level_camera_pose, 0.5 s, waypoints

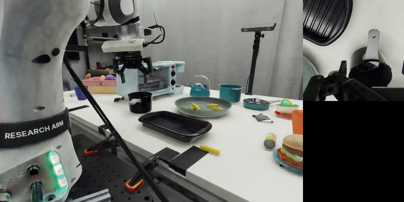R -69 106 698, 5 97 23, -97 0 23, 88. Camera 253, -1 25 97, 100 3 0
R483526425505597523403500523088

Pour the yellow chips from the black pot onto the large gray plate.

R483522422505597522403500523088
